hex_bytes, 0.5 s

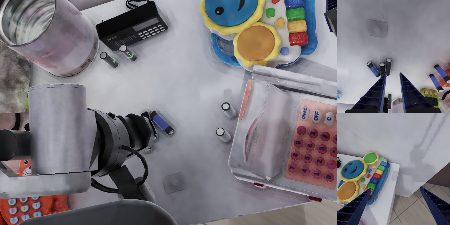R 67 684 359, -33 59 74, 91 0 41, 103. L -309 785 166, -6 99 14, -91 0 -42, 30. Camera 835, -29 92 25, 95 30 0

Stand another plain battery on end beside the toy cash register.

80080080080080080000084677992287A5DA9B3B49
